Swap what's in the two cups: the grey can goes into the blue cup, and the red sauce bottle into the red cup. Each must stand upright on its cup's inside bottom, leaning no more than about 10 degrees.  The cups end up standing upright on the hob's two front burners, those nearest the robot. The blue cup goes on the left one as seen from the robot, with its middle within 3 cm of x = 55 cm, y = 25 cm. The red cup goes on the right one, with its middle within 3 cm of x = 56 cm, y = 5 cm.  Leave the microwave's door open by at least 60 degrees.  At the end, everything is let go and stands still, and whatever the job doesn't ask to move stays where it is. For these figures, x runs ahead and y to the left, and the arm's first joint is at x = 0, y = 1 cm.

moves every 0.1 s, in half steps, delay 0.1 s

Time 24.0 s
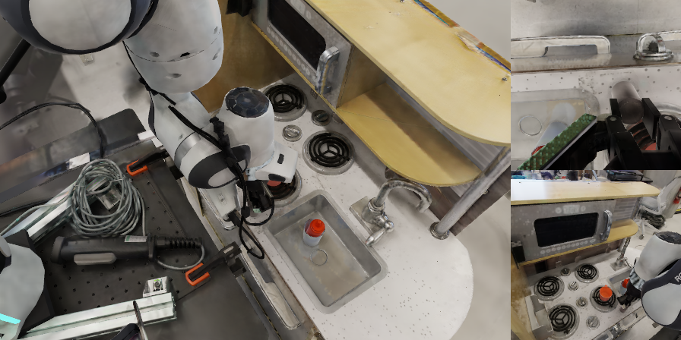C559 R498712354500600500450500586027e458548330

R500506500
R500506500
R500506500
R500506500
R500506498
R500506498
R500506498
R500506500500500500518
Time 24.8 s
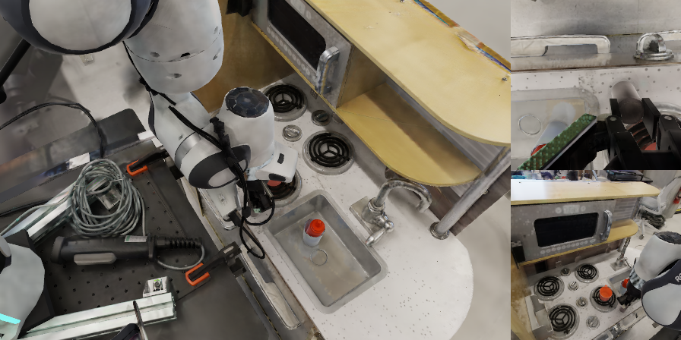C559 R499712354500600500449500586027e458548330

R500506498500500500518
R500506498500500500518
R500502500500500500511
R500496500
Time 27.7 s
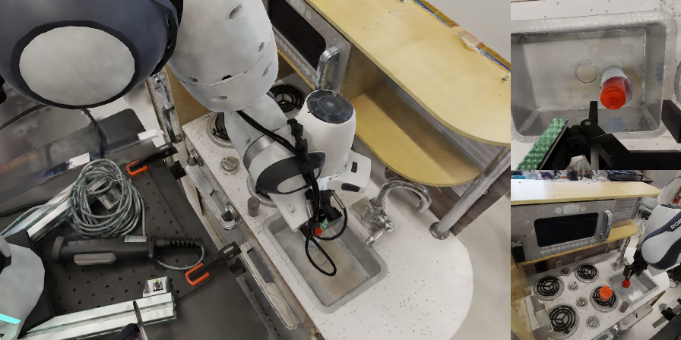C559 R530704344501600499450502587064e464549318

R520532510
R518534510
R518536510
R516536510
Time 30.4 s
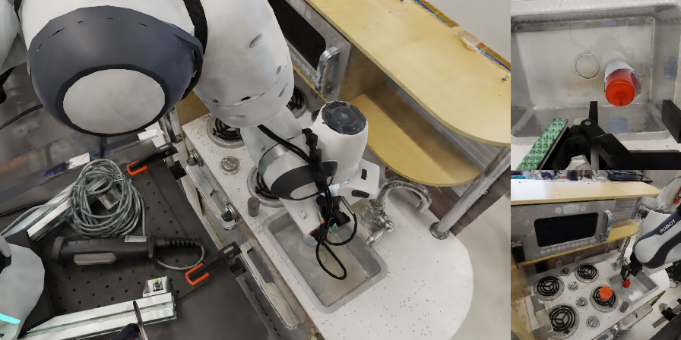C559 R534711345500600500450500586064e468557318

R512552496
R514550498
R516540500
R516536500
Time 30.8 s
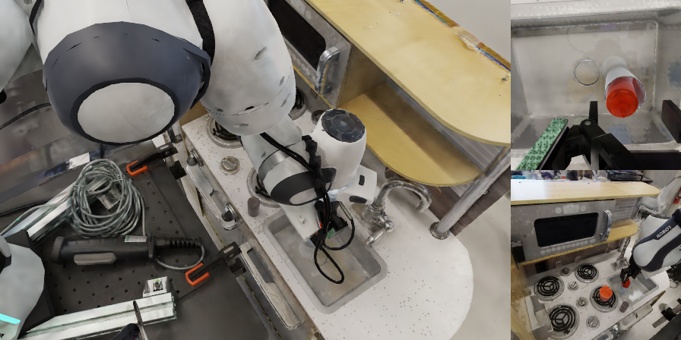C559 R533715344498600499450500586064e469560319

R514532500
R514532498
R512534498
R512534498
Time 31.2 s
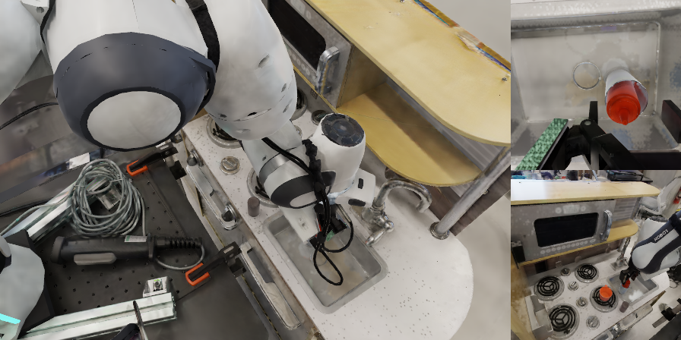C559 R533718344498600499450500586064e470562319

R514528498
R516524498
R516518498
R518516500
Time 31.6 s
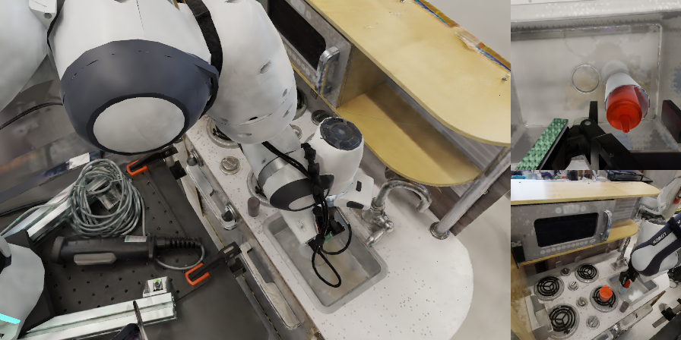C559 R533720344497600499450499586064e470564319

R516516500
R516516500
R512516498
R508512498
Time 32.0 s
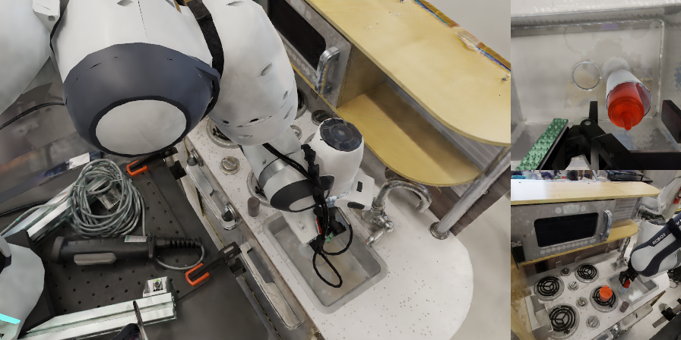C559 R534720344499600500450500586064e471564319

R506506498
hold
hold
R500496500
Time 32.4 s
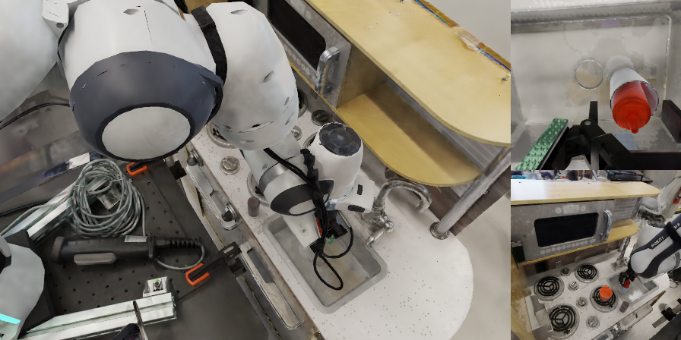C559 R535722344500600500450500586064e471566319

R498496500
R496496500
R496496500
R496496500
R496496500
R496496500
R496496500
R496496500500500502460
R496496500500500502460
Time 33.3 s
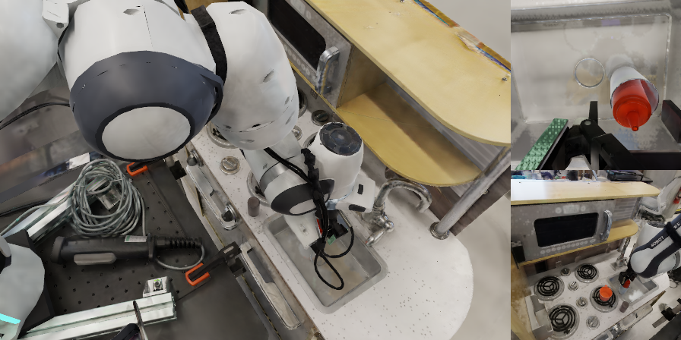C559 R535722344500600500449500586060e471566319

R496496500500500502460
R496496500500500502460
R496498500500500502460
R496498500500500502467
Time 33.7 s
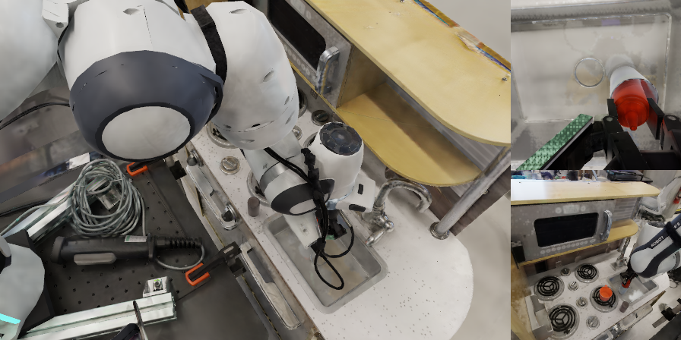C559 R535722344500600500449500586032e471566319

R496498500500500500468
R496498500500500500468
hold
hold
hold
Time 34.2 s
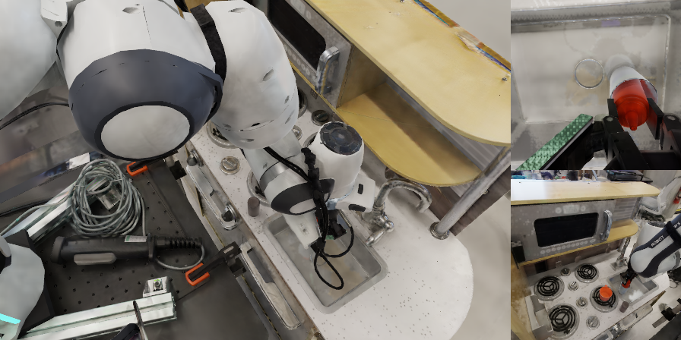C559 R535722344500600500449500586032e471566319

hold
R492486498
R486474494
R486452496
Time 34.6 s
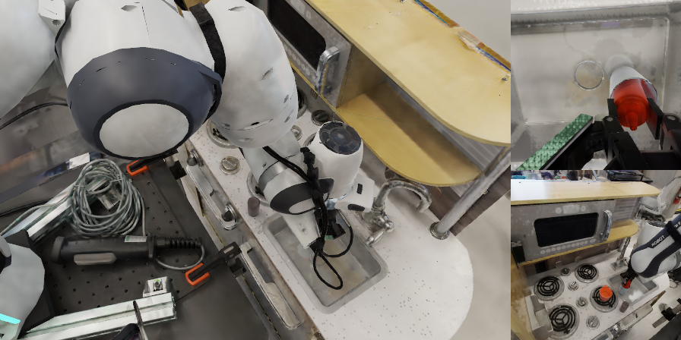C559 R534721344499600500449500586032e470564319

R490434496
R496420498
R496414498
R492412500
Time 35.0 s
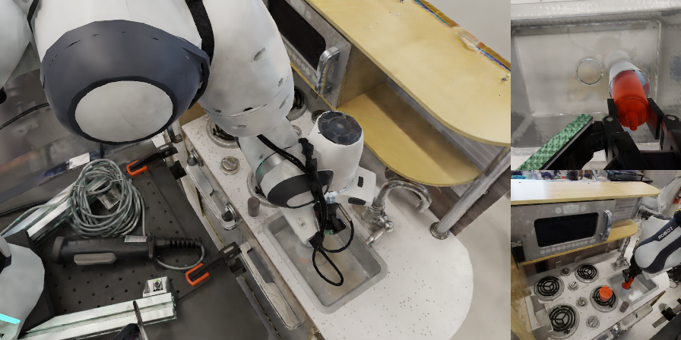C559 R534711344500600500449500586032e468557318

R490414502
R480408514
R472400525
R453402549
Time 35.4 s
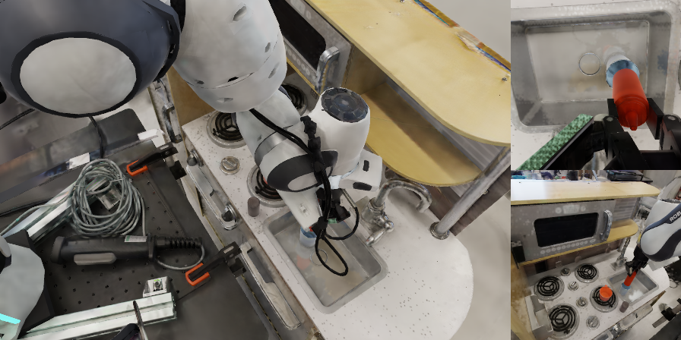C559 R533700344500600500449500586032e463548317

R439404569
R432422579
R432440579
R441456571
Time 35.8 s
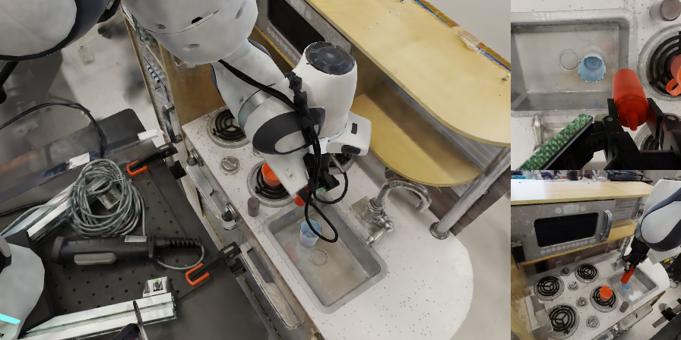C559 R525687355500600500447500585032e455538320

R447470567
R455478565
R463484563
R477490548
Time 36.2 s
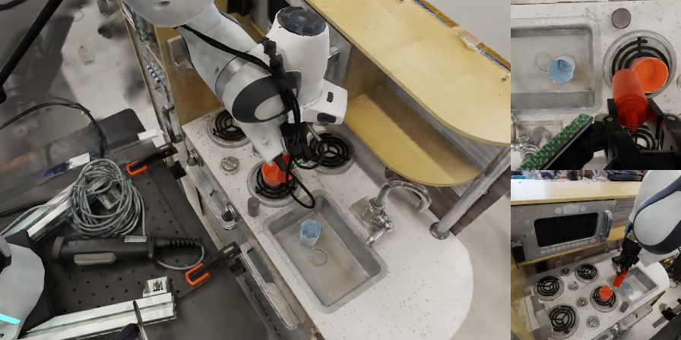C559 R516682366500600500447500585032e449533323

R487502540
R495512532
R499518528
R503524528
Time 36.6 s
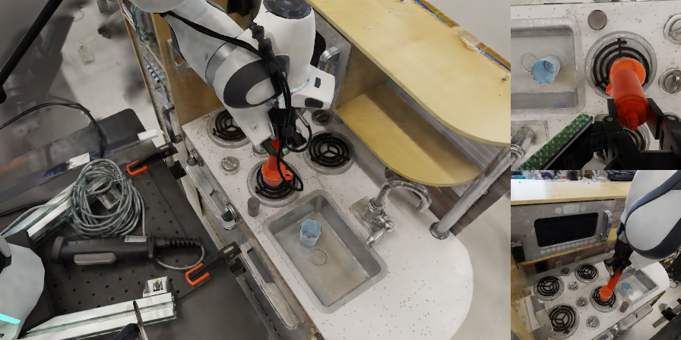C559 R512682372499600500447500585032e447533326

R506524524
R512528518
R516530514
R520532510
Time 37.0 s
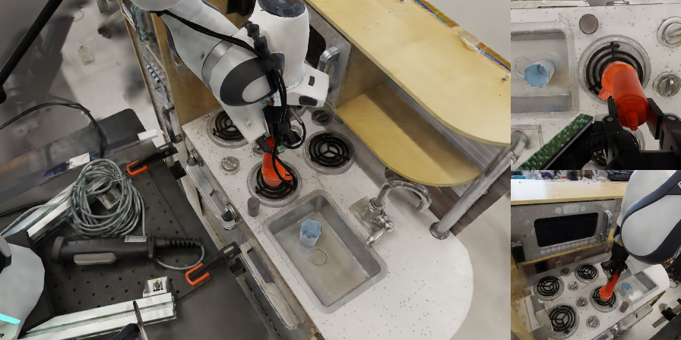C559 R509683373499600500447500585032e447533327

R522534510
R526534512502504496490
R528528513502504496490
R528522515502504496490
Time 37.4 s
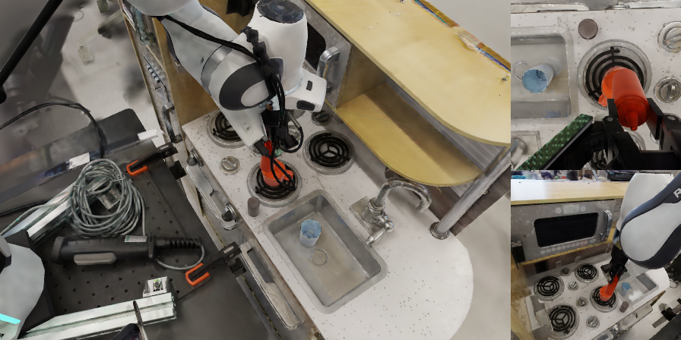C559 R508686373498600499447500585032e448534328

R530518515502504494490
R530516515502504494490
R530514515502504494490
R528516513502504494490
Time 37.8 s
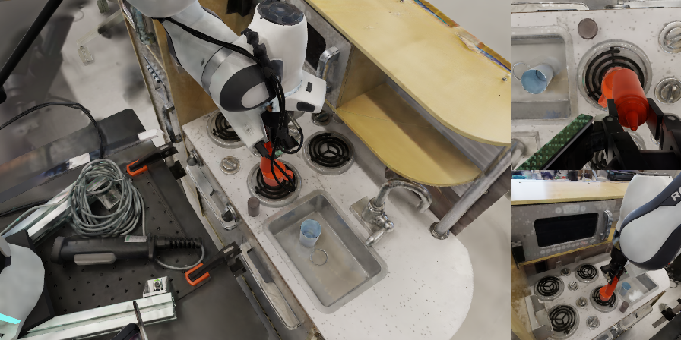C559 R509686373498600499447500585032e448535328

R524514510502504496490
R518512506
R510508504
R506502500
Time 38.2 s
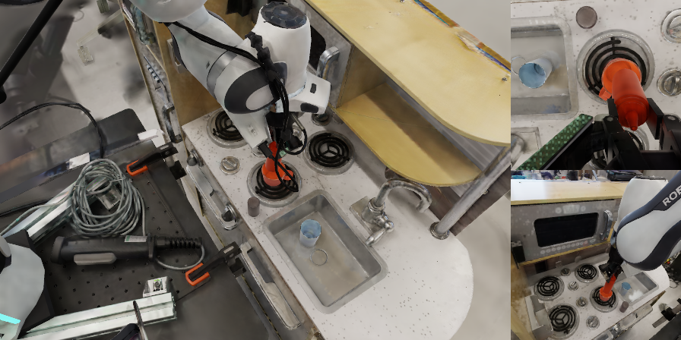C559 R512688375500600500449499586032e450537329

hold
R498496498
R498496496
R498496496
R498496496
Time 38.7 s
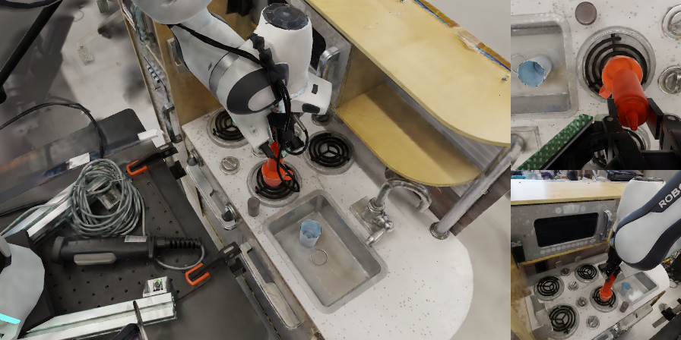C559 R512689375500600500449499586032e450538330

R498496496
R498496496
R496496496
R496496498
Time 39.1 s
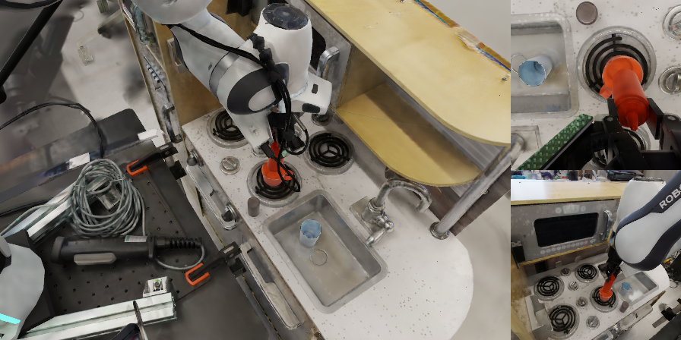C559 R513689375500600500449500586032e450538330

R496496498
R496496498
R496496498
R498508500
R500522500
R500536500
R500548500
R504546502
R506548504
R510546506
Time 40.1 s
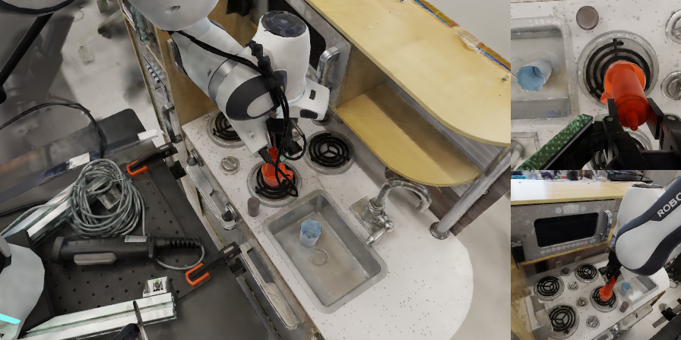C559 R511693374499600500449500586032e452540330

R512544508
R514538508
R516536508
R516534508
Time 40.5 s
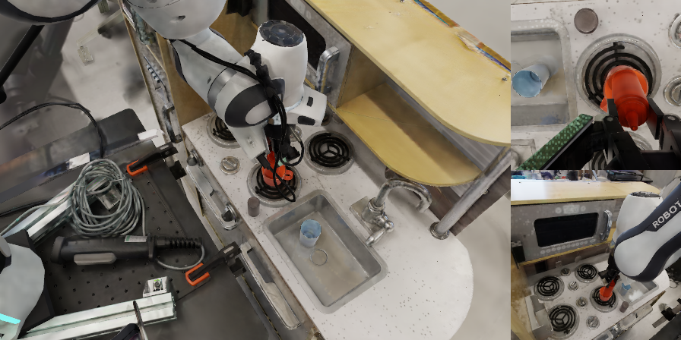C559 R511696374499600500449499586032e453542331

R516536508
R516536508
R514530506
R512526504
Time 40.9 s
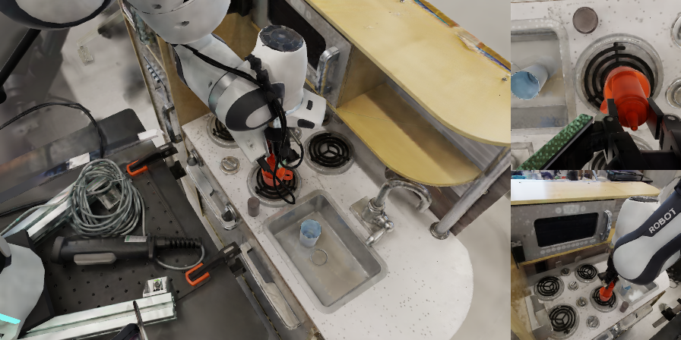C559 R511698374499600500449499586032e454544332

R512520504
R512518504
R512518506
R512518506
R512518506
R512518506
R510516504
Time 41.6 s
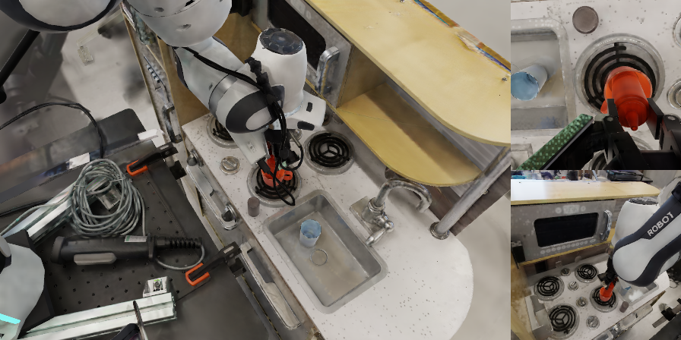C559 R511699374499600500449499586032e454545332

R508512504
R506508504
R502504502
hold
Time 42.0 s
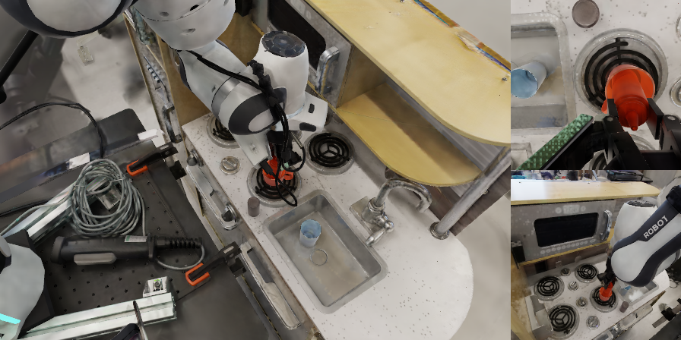C559 R512701375500600501449499586032e455546333

R498504500
R498504498
R498504498
R496504498
R498504498
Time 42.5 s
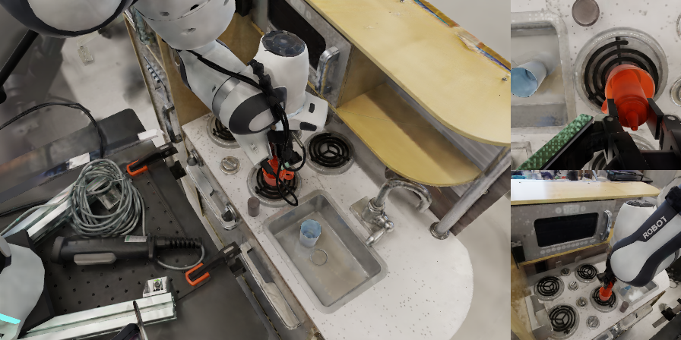C559 R512701375500600500449500586032e455546333

R498502498
R498502498
R498502498
R498502498498500500518
R498502498498500500518
R498502498498500500518
R500498500500500500511
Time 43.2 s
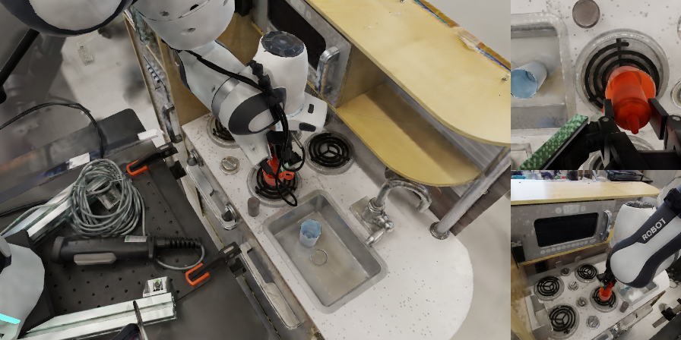C559 R512702374499600499449500586048e455547333

R504488506
R506484506
R504484506
R500486502
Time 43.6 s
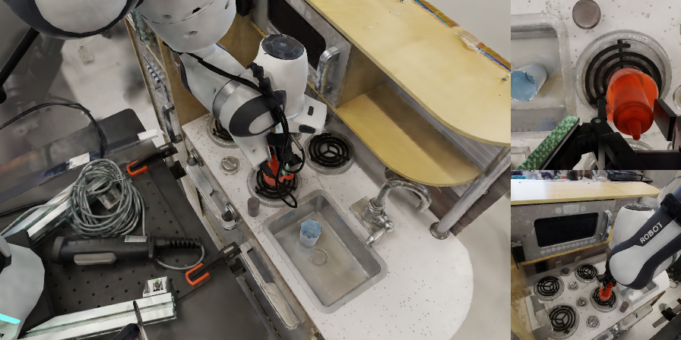C559 R512703374500600500449500586050e455548334

R496488500
R496490500
R492494498
R490496496
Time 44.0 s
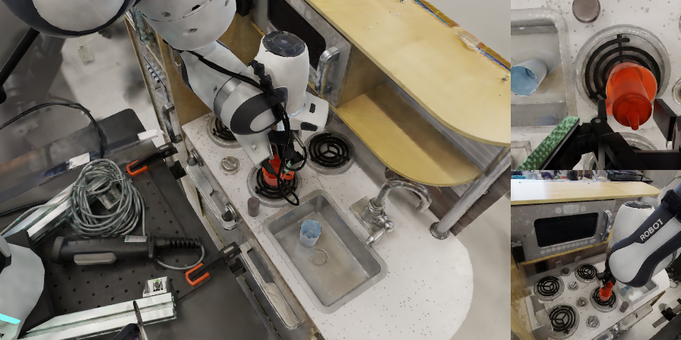C559 R513701375501600500449500586050e455547334

R482484490500500502510
R478472486500500502510
R482450488500500502507
R488432492
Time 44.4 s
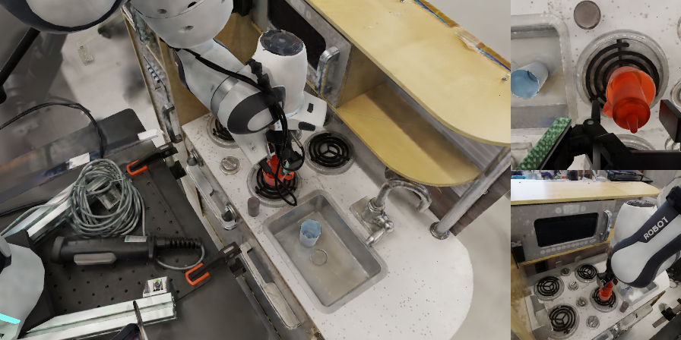C559 R512699374500600500449500586060e453544332

R486424486
R480422476
R465456453
R453490433
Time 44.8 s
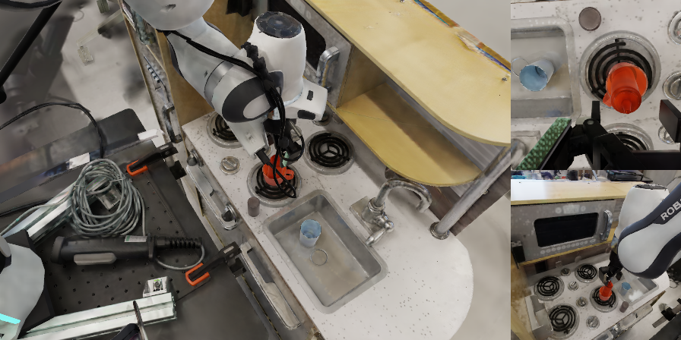C559 R511690373501600500449501586060e450538330

R451514427
R455538427
R461548433
R467550441
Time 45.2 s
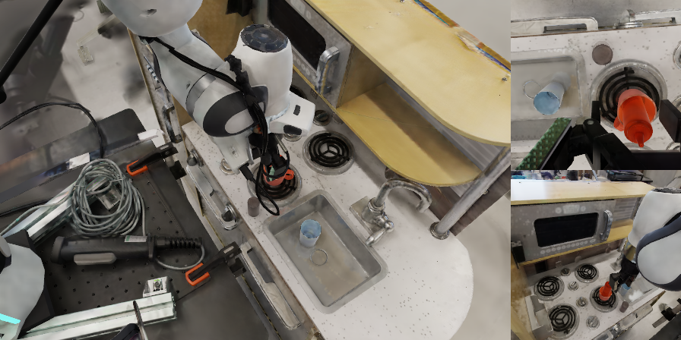C559 R502692362499600499451500587060e449534327

R481542458
R493546470
R504546480
R508548484
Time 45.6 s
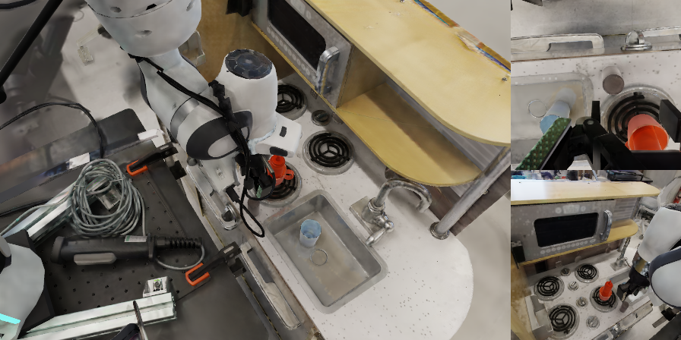C559 R498697357499600499451500587060e450536326

R510548484
R512542486
R514538490
R516536494
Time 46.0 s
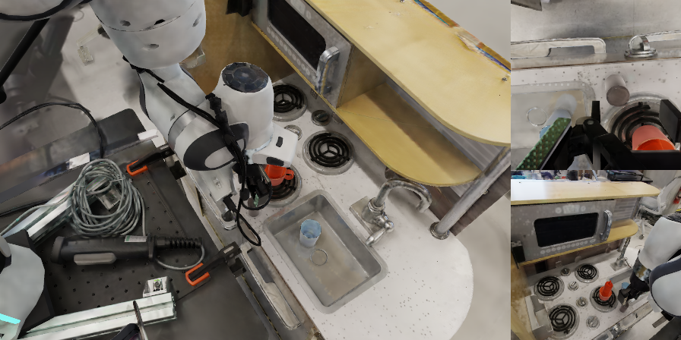C559 R497701355499600499451500587060e452538327

R518534496
R518536496
R520534498
R522530498
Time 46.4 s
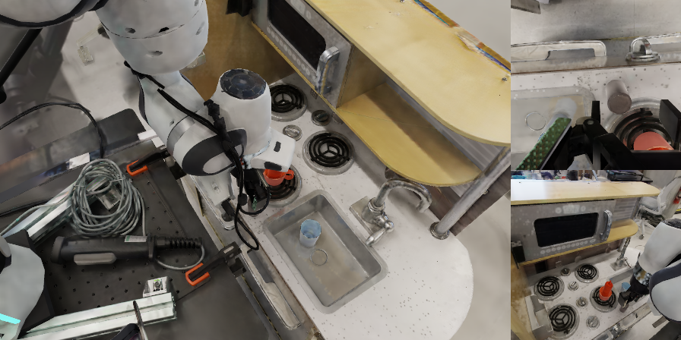C559 R496704354499600499451500587060e453540328

R522524498
R522520498
R522518498
R520516498
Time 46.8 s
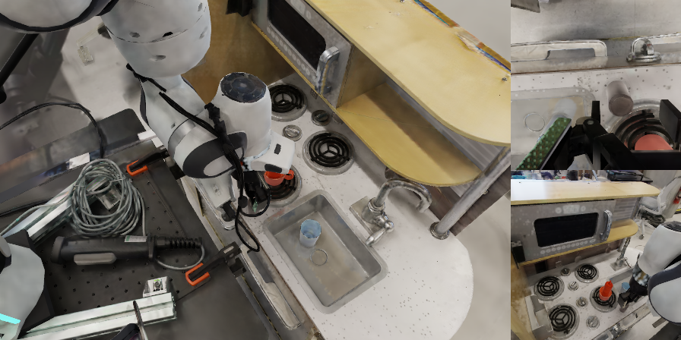C559 R497705354499600500450500587060e454542328

R514514500
R508508500
hold
hold
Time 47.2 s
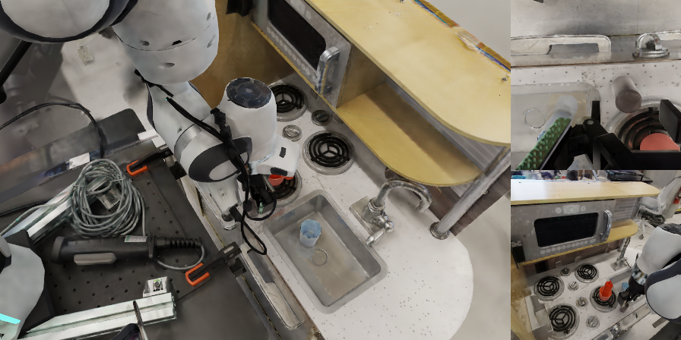C559 R499707354500600500449500586060e456544328

R496496502
R496496502
R496496502
R496496502
R496496502
R496496502
R496496502
R496496502
R498504502
R500510504
R502516504
R502516504
R502522504
R502528504
